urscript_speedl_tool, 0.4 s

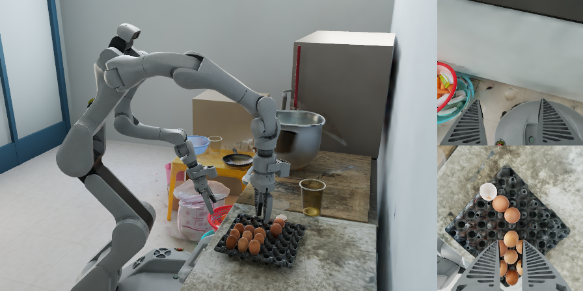R 158 767 1362, 0 100 0, 40 0 -91, 45. L -28 1033 1928, 41 91 -7, -8 -4 -100, 119. Base. Camera 904, 0 34 94, 100 0 0

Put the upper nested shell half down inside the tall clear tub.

speedl(in_tool([-0.002, 0.003, 0.001, -0.01, 0.00, 0.00]), a=5) # right
rq_move(156) # right
speedl(in_tool([0.000, 0.000, 0.000, 0.00, 0.00, 0.00]), a=5) # left
rq_move(2) # left
set_base([0.019, 0.008, 0.056])
